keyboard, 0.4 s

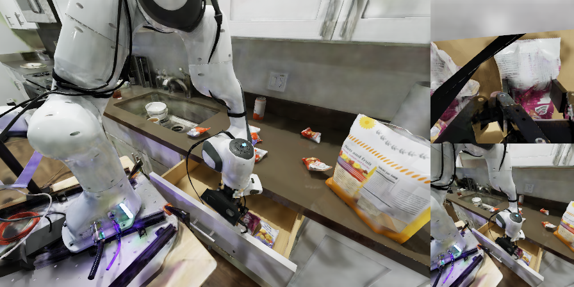R 49 611 405, -7 99 10, -76 -11 64, 50. Camera 481, 0 57 82, 100 0 0

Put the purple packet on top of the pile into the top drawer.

> a1 r1 x39
